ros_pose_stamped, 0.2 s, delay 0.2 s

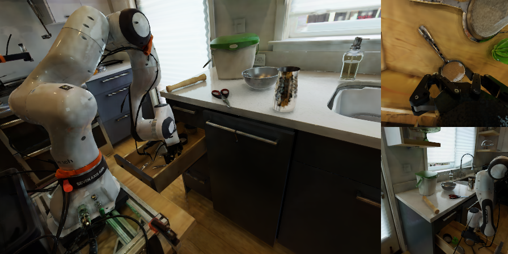R 399 71 -305, 2 -5 -100, 97 26 1, 75. Camera -81 -571 368, 60 62 -50, 66 -74 -13
pose: {position: {x: 0.3987, y: 0.0709, z: -0.3051}, orientation: {x: 0.608, y: 0.794, z: -0.013, w: 0.022}}
gripper: {position: 0.0754}

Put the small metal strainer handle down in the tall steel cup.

pose: {position: {x: 0.3761, y: 0.1022, z: -0.2943}, orientation: {x: 0.553, y: 0.833, z: -0.015, w: 0.018}}
gripper: {position: 0.0350}
